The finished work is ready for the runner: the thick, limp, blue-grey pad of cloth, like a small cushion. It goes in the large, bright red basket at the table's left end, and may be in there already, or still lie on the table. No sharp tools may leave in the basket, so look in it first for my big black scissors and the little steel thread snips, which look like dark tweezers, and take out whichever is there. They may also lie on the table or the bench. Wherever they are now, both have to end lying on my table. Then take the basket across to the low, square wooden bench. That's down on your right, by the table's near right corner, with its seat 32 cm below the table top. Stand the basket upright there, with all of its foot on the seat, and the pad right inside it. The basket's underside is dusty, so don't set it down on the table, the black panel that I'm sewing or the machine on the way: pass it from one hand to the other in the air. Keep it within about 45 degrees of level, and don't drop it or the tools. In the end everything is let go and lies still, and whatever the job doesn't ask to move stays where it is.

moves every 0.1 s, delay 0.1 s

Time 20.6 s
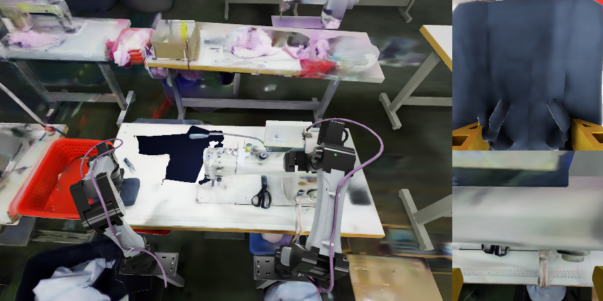C556 R565669354501588548600499500093 L379735361470596501496497600051

L507524488495501494460
L509526485494501494472
L511528482492501493488
L511528481492501493490
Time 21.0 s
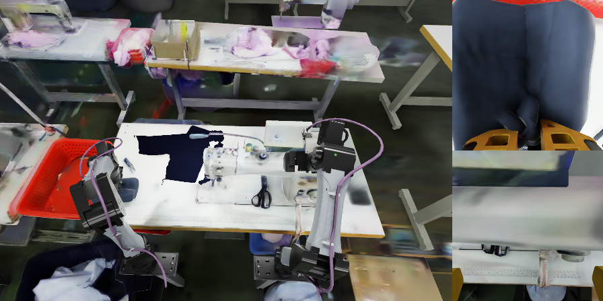C556 R565669354501588548600499500093 L378734364469595505496493600011

L511528481491501493490
L511527481491501493490
L511527481491501493490
L511527481491501493490
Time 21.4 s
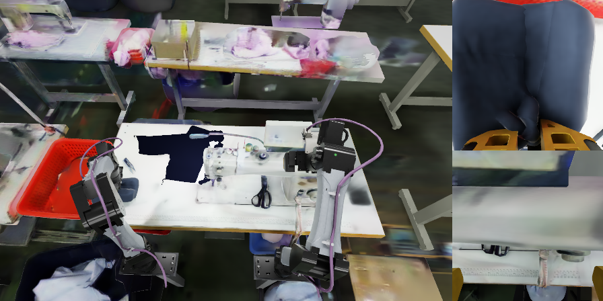C556 R565669354501588548600499500093 L378734364469595506496493600011

L511527481491501493490
L511527481491501493490
L511527481491501493490
L511527481491501493490
L511527480491501493490
L511527480491501493490
L511527480491501493490
L511527480491501493490
L512519481491502493490
L514510482490503493490
L516494483490505493490
L518477484489508493490
L519454486489512492490
L518434489492515492490
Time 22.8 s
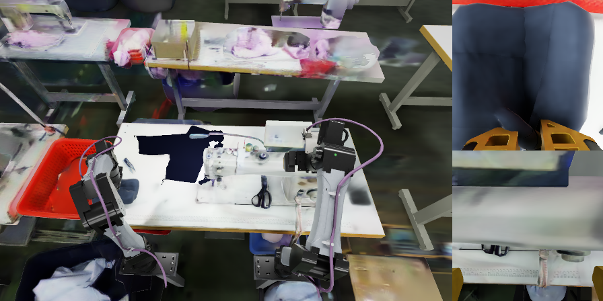C556 R565669354501588548600499500093 L379730362471596501499499600011

L516422492495519491490
L514418489496522490490
L505428489497526489490
L495439490497529489490
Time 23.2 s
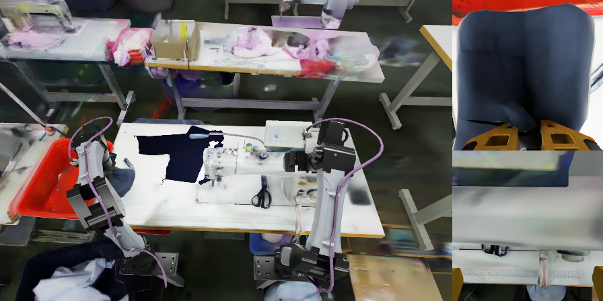C556 R565669354501588548600499500093 L380707366475597505515499599011

L479461494496531492490
L469481501495533494490
L460501506493535498490
L453507510493536503490
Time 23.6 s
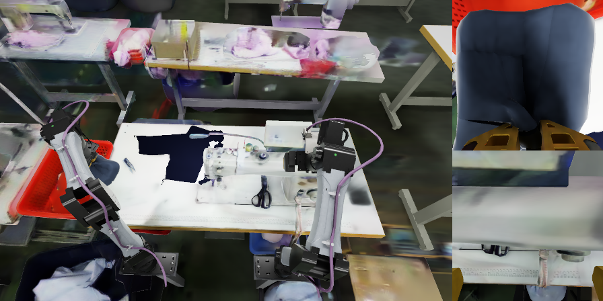C556 R565669354501588548600499500093 L369692367479597511538498592011

L446510511492537509490
L442511512491538514490
L439515511488538518490
L434517512486537522490
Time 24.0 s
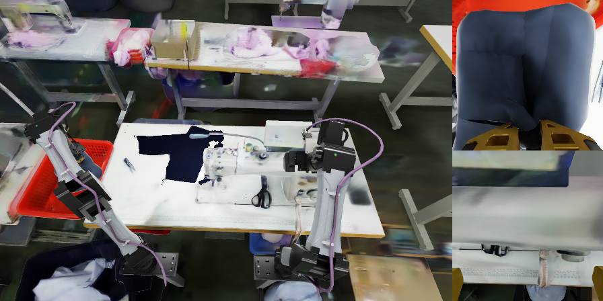C556 R565669354501588548600499500093 L353696370477597509565508575011

L435521514484537522490
L437524516484538521490
L442536519488538515490
L445545521491538509490
